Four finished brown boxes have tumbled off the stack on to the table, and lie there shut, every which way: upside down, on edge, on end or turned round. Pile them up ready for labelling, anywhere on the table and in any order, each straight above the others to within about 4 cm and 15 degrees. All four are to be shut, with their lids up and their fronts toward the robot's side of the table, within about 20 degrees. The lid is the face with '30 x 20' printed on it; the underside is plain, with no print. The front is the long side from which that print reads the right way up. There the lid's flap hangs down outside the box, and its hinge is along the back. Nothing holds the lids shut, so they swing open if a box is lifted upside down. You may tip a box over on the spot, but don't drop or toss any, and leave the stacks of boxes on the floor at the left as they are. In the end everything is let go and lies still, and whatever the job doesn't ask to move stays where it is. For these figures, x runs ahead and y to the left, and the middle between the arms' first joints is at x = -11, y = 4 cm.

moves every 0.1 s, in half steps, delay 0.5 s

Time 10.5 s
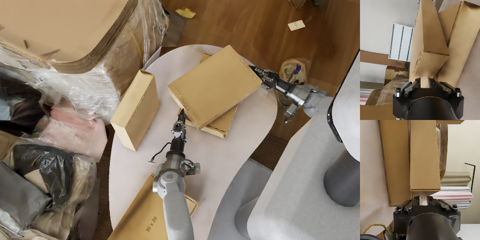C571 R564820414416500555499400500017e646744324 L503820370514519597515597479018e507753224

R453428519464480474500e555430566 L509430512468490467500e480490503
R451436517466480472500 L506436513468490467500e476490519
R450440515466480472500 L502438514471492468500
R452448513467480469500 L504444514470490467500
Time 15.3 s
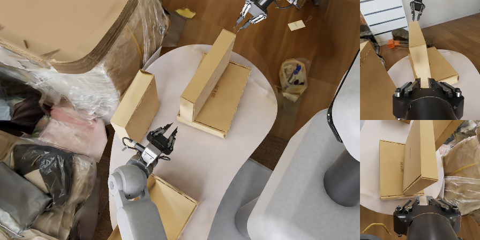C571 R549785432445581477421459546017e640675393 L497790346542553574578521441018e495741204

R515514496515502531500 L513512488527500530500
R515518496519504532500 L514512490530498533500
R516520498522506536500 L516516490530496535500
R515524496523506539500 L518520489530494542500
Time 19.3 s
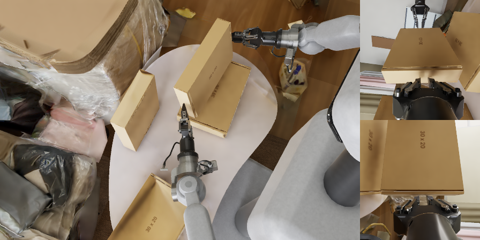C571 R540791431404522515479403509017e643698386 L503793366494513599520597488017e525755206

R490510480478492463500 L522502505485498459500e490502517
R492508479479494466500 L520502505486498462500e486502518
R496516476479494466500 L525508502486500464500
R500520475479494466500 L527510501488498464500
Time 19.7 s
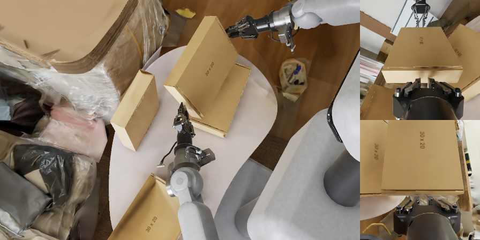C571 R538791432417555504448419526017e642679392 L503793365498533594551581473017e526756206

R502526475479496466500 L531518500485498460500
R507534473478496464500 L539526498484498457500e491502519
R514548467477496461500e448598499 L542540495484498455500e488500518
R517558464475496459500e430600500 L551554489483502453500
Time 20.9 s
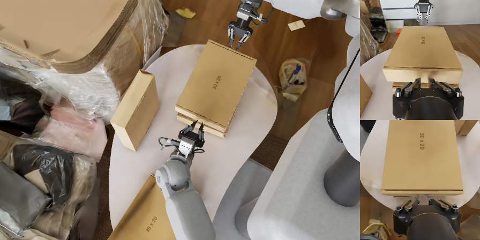C571 R550815426485594470409499541017e623708393 L519818358533555577592501460017e525758216

R515452531e509460516 L473482439e481480443
R514458521 L478482450e481482453
R510478508 L488494470
R502492501 L495504483
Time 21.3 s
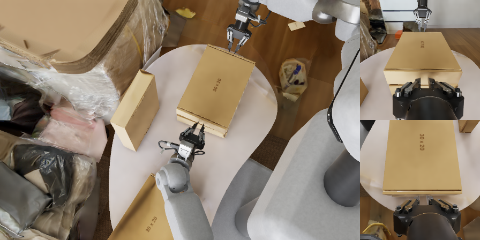C571 R550819427485593467408500540017e618711393 L520819356534553578591500460017e523757214

L499506490
L499506490
L497508488
L497508488
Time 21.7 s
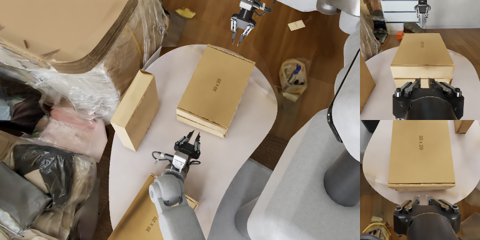C571 R553811432485593467409500541017e619706395 L515814347534553578592500460017e521754205

L498506492
L499504496
hold
hold
hold
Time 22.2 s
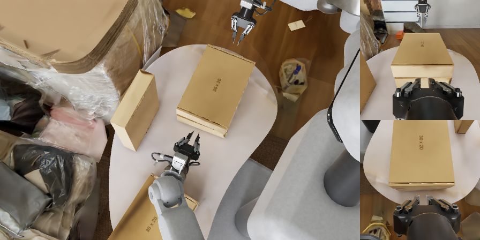C571 R553810433485593467409500540017e619705395 L515814346534553578592500460017e520754205

hold
hold
R487498489 L482492486
R475494478 L464482472
R460490459 L431472452
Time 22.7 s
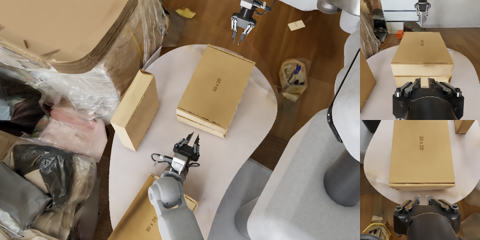C571 R553810432485593467408500540017e619705395 L515815346534553578592500460017e520753204

R451488447 L414464440
R445488434 L397464424499500502500
R445488428501500502500e511484503 L395466416
R450488422503500503500e515480502 L391472409495502503500
R455488423503500505500 L394478404490502503500
R457490416504500507500 L396480404488502503500
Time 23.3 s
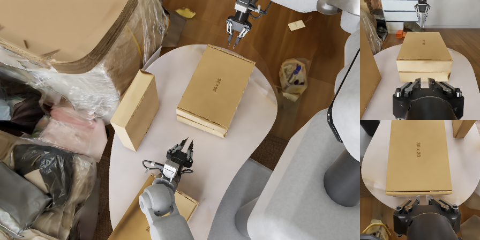C571 R547809427486593467409500540017e620705395 L507811338535553577591498459017e517750199

R463494415503502505500 L399486401486504502500
R463494408504502507500 L400490398484504500500
R465496408505502509500 L402492398484504502500
R467500401504502507500 L405496393484504502500
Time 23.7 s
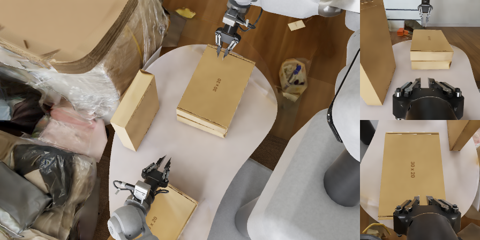C571 R536806412484593468409498542017e622703395 L488806319537555575591497458017e508742189

R469502399504504507500 L409500390482506501500
R468504388503504510500 L412506389480506501500
R469508382503504510500 L416512388480504501500e450448499
R468514372505504509500e500550477 L427518383479504499500e450446499
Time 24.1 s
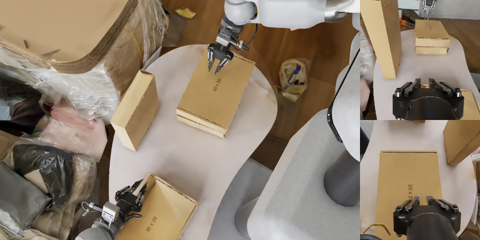C571 R527805395478593471411492544017e625702394 L469803298540563567589492454017e499733184

R468516366505504509500e496564470 L433524375477506500500
R467518360501504510500 L447530386480506501500
R466522364503504510500 L457532393480506501500
R468532364502502508500 L475536405484504500500e474472505
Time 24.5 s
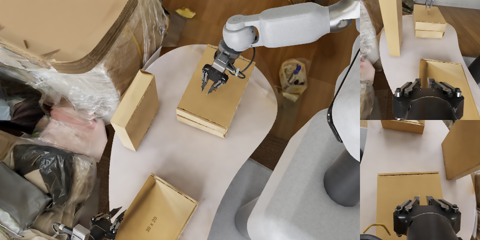C571 R520805375471593476413485548017e627704392 L453804275543571556586486451017e491726183

R468534364500500506500 L485540411486504502500
R470540371 L506546422488504501500
R468544374e493632351 L520548435492502500500
R472546387e499616343 L532548450e506488482
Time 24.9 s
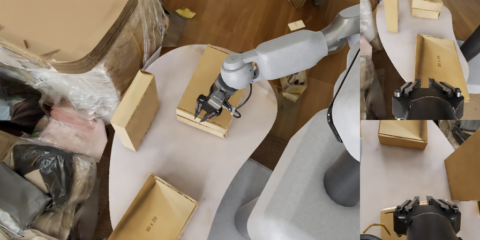C571 R513809349464591481417478551017e625717387 L442809251546578543583479449017e484718183

R479548404498506499500 L539546461e507484480
R482538439 L536534472
R490530453 L530522488
R497518482e502516460 L516510498
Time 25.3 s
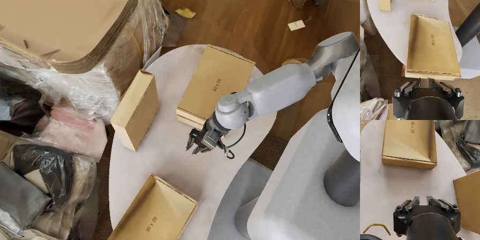C571 R506816322460590482417473549017e618735374 L440817234546582534582475448017e482715183

R503508495e506508476 L506504500
R503504505
R501502504
R501504502
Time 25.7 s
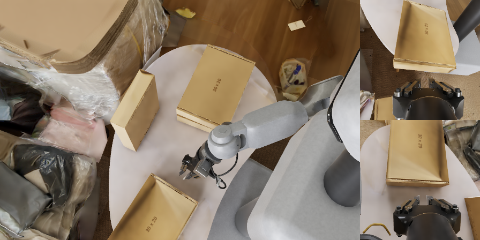C571 R500824304460590482418474551017e616751351 L447825227547582533582474449017e484714180

R501504504
hold
hold
hold
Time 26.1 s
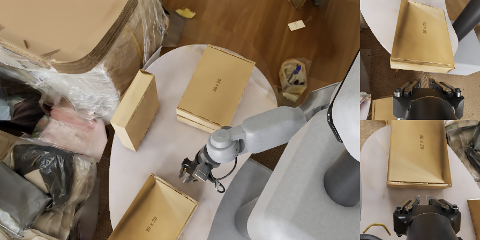C571 R500825303460590482418474551017e616753347 L448826227547582533582474449017e484714179

hold
R494520493 L513518509
R486538487 L525534516
R482546478e490520440 L540542525
R480544472e488522431 L546542540
R482526465 L541526545
R482512472 L532510543e495496503
R487500483 L516502531e492494502
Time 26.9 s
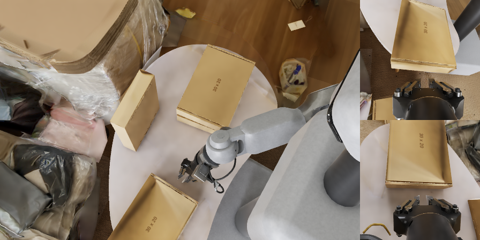C571 R499828302460590482418474551017e615753345 L449828227546582533582475449017e485714179

R493496483e499504480 L509498518
R495468483e503504479 L507472519
R495444483 L505448519
R495410497 L511418532
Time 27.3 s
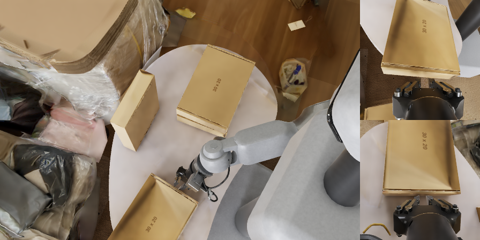C571 R496835297461590483418474551017e612757335 L456835232546583533582474450017e486716179

R500394516e513496509 L519402549
R507392542497496505500e521494509 L530400573506500498500
R516400554495496503500 L537408585
R523414572499494504500 L548418601506500500500
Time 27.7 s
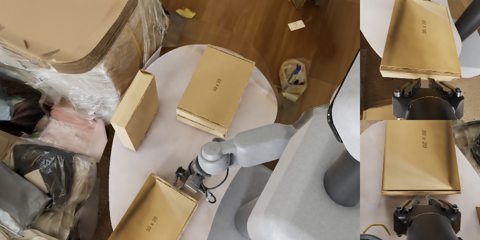C571 R496833297462591484418475551017e612757333 L457832233546583532582473450017e486713177

R525422578499494504500e532482533 L551428606
R528434583499494502500e536480528 L557438611506500498500
R533446584497494503500 L555444614506498498500
R536456590499494502500 L559452619506498498500
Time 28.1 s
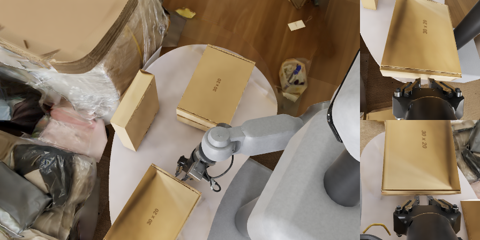C571 R498815305462591483418475551017e615756336 L460815240546583532583473452017e487704170

R540464597 L565460626506500498500
R540472597498496501500 L567466625506500498500
R542476596e549434576 L567470625506500498500
R543484592498496501500e550424580 L565476621508502498500
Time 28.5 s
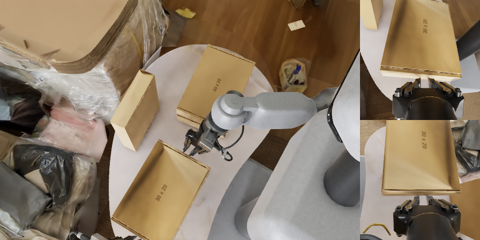C571 R505802323462591481416475548017e622751345 L469803257544583533585473454017e487701169

R541490591 L567478619508502498500
R537496575498496501500 L559484604
R533498568e530444542 L555484597506502498500
R536500573498496501500e531432548 L556486603e440478572
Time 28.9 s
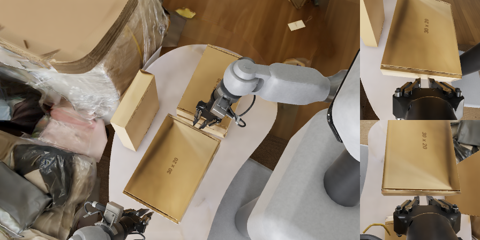C571 R513795345462590480415474546017e631743355 L479797278543584535587473458017e484706174

R544500586 L566486615506502498500e407434593
R545500585496496499500 L565488613
R546500587496496499500 L568490614502506499500
R547502589e515444531 L567488619
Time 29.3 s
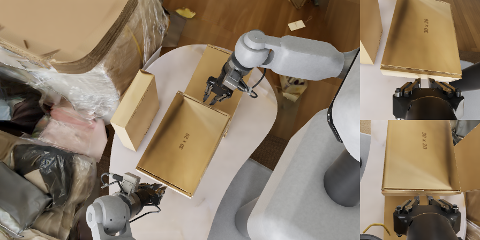C571 R522794364462590480414474544017e639731366 L488796297542583536587474459017e480714185

R547502589e511440534 L565488619504504501500e460472631
R549502590496498501500 L565486621e473478631
R548504588 L563486620504504501500
R549508590 L562490622
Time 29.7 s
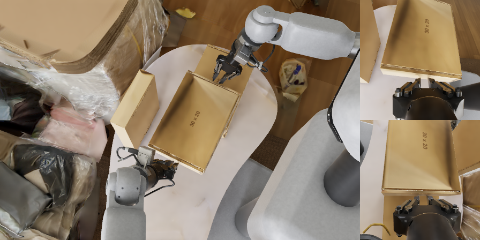C571 R530793385463591480413474541017e644719373 L499795317542583538588473461017e468707201

R547510591e486472526 L564494622e511502627
R531536560e480490520 L548520593506504498500
R518562528 L531544562506502500500
R503564497 L516550531
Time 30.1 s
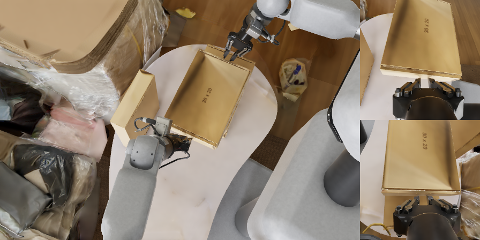C571 R541793406463591479412474540017e646710379 L510796338541583537588473462017e461703226

R495548491 L520536520e507490542
R497522505 L506512500e492466523
R507508517 L491494484
R516480529 L482472472
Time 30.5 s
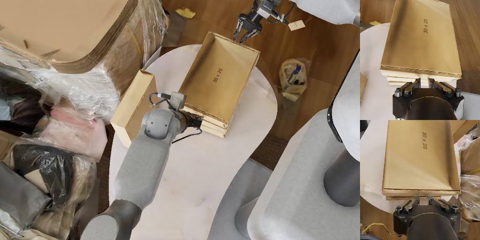C571 R550798424463591479412474541017e644707382 L518800355541583538588474461017e462704245

R525458531 L469462461
R524452527e515450517 L469456471e476436481
R519460518e512452515 L476458481e480432495
R510482506 L483476490
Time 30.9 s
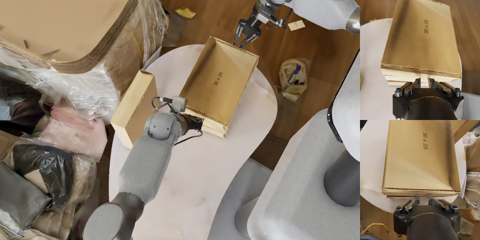C571 R551806425463590478412474540017e641711382 L520807356542582539588474460017e463703249

R501496498 L491492496
R499500496
R497498497
R497498497
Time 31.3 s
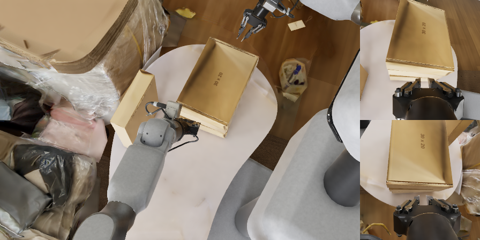C571 R555798431463590478413474541017e642706384 L515800350542582539588473460017e460696244

R498498499
hold
hold
hold
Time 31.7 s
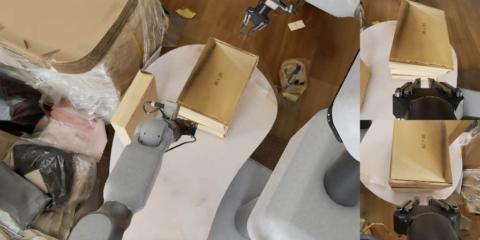C571 R556797431463590478412474541017e643703385 L514798349542582539588474460017e458692244

hold
R501482498 L491480498
R507464494 L481458497
R512442491 L460428498501502502500e487426491
R516430483 L448408497501502504500e487406489
R518424474502504499500 L427398499501502510509
R521424463500508500500 L420398496499500513509
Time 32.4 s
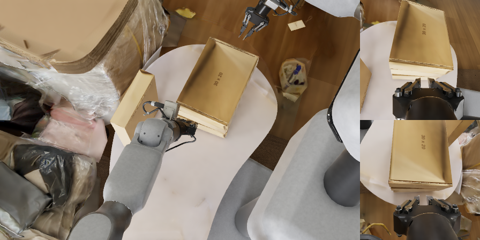C571 R556796431463590477412474541017e643702385 L514797349542582539588474460017e458690244

R517430454499510502500 L414402504500500515523
R512436453499514502500e546514448 L408408506500502516519e509400495
R510446454501516502500e542498456 L407424508498502517530e514402507
R512458451500516500500 L407438508497502519521
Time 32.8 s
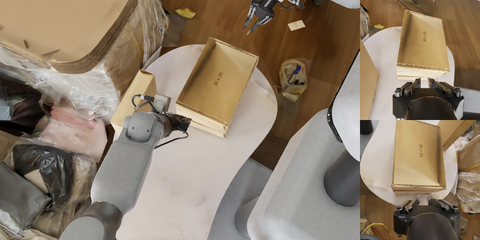C571 R558783429462590478413473542017e649693384 L506783348541583538588475459018e456677241

R511472447496516501500 L418456511497502519531
R507476450496516501500e534496458 L419464513497502519521
R509486448498518501500e538484455 L416482518497504519522e522448542
R508494444498520501500 L411496524497504519512e523454554
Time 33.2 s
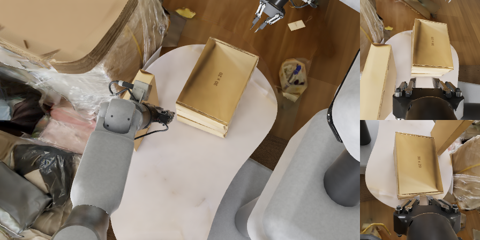C571 R561769421459589482418473550017e658696374 L489764348534586537589483459043e457661238

R507506457496512501500 L433514520495502514507
R503510474498504501500e516480483 L457524518498500507500
R503508489e511476495 L487522512
R505504495 L501514504e505496517
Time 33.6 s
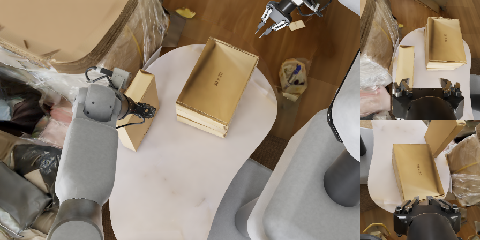C571 R563763412456589486426473561017e665697365 L471755349523590536590493458077e459650240

L507504504e506490513
L503502503
L503502505
L505502505
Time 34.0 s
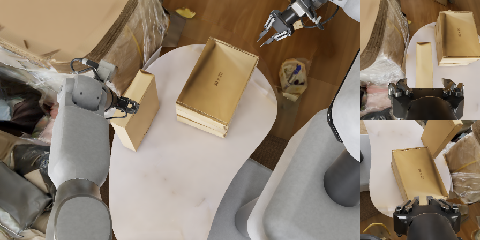C571 R564764405454588488431474567017e670695359 L459756353517592534590500457086e461646247

L505502503
hold
hold
hold
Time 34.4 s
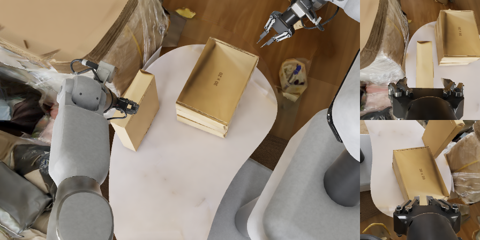C571 R564764404455588487431474567018e670694359 L459757353517593534590499457086e462645248

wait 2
L506524509
L511548518
L518568520
L514570523
L511562520
L509552516
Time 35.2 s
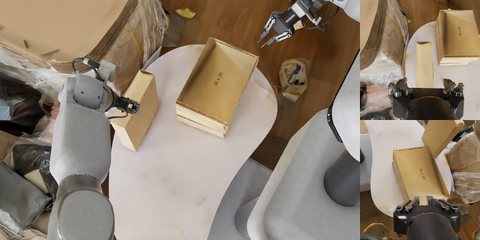C571 R564764404455588487431474567018e670694359 L459758354516593534590500457086e462646250

L502528508500500500460
L501510502500500500460
L496500501501500502460
L496498501500500500460
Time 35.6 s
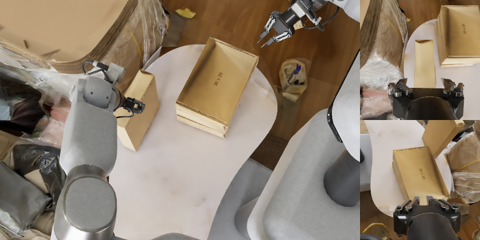C571 R564764404455588487431474567018e670694359 L462770358517593534590500456086e461653255

L496500501500500500460
L496500501500500500460
L500500500500500500460
L500478500
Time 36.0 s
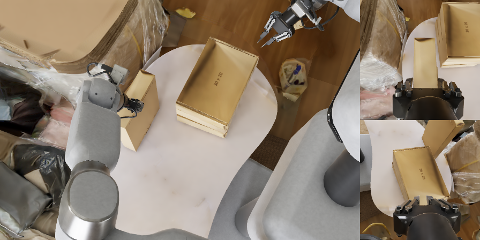C571 R564764404455588487431474567018e670694359 L463775360517593534590500456056e462657258

L500456500
L498418501
L496396499503500503490
L498378494507510512490
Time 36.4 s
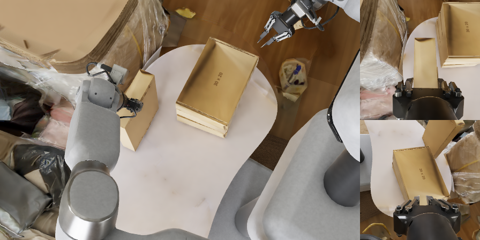C571 R564764404455588487431474567018e670694359 L462775360517593534590500456056e462656258

L511370487511520518490
L536374488519534526490
L555384489525542531490
L579414487529546530490
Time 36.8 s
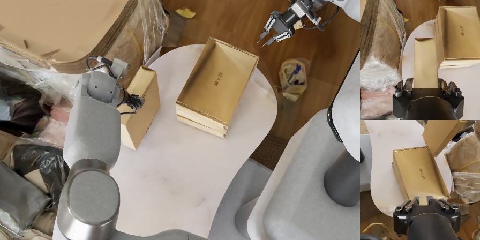C571 R564764404455588487431474567018e670694359 L464765360517593533589500455056e463650256

L589438491533550531490
L592470488534550526490
L590488488537550523490
L582514489538550519490
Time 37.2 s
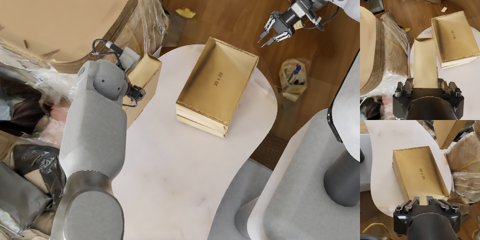C571 R564764404455588487431474567018e670694359 L468741359509591540578519440056e466635246

L578532490539552514490
L569556494537550507490e459582484
L560568501536550503490e457600501
L555574512535550499490
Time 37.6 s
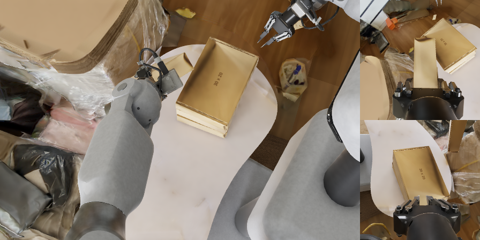C571 R564764404455588487431474567018e670694359 L486730359507580559544551426056e468628235

L547574523534550497490
L546566533524546496490
L544556542515542496490
L532532543510530497490e501564564
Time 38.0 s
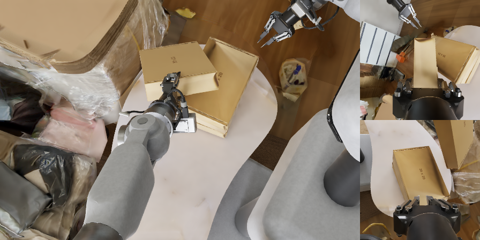C571 R564764404455588487431474567018e670694359 L503736359527561574508575435056e463639231

L522522536502518499490e504546545
L510506520500508500490
L501498510
L496500501
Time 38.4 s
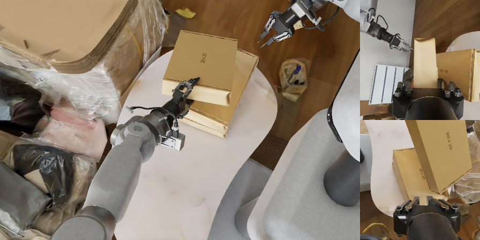C571 R564764404455588487431474567018e670694359 L515749363556544570488588454056e458657241

L498500501
hold
R500500500500500500505 L515510510500504500490
R500500500500500500505 L534520520500508500490
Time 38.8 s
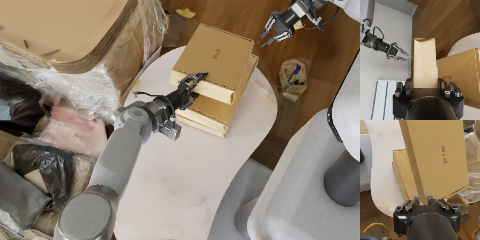C571 R564764404455588487431474567018e670694359 L520753368565543563483589457056e458665250

R500500500500500500509 L540536516502506499490
R500500500500500500506e505476503 L530548511e501558512
R500500500500500500509e505472503 L513544503e499552498
R504502499502500499506 L505524503
R499500498500500500509 L495508503
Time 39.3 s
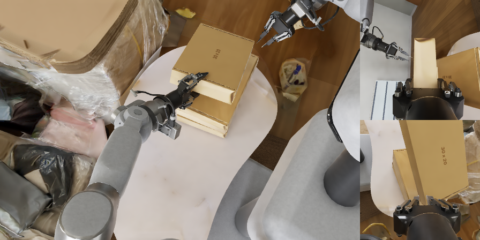C571 R564764404455588487431474567020e670694359 L521754370566543562482589457056e458667251

R499498498500500500506 L497502503
R500500500500500500509
R500502500500500500506e503476503 L498502501e497516488
R500500500500500500509e503474505 L497508497500500500514e496524485
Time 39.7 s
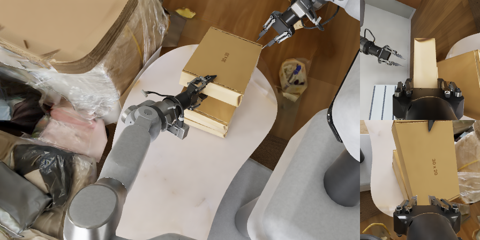C571 R565764405455588488431474568030e670691359 L527762371567542561482589458056e459675255

R502500499500500500506 L492514492
R500500500500500500509 L481534482500498500518
R500500500500500500506 L478548473500498500510
R498500501500500500509 L477560469498496501518
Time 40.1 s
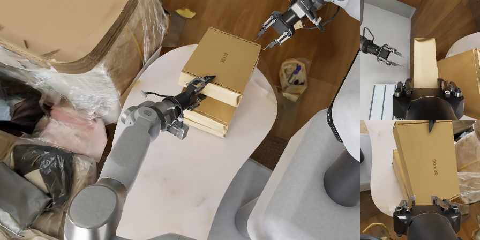C571 R564764404455588488431474567040e671691359 L527763371567542561481589458056e459676255

R498500501500500500506 L478558471498498501514
R500500500500500500509 L479556477498498501509e501544479
R500500500500500500506e502484501 L478554479e503544479
R500500500500500500509e502484501 L482550480
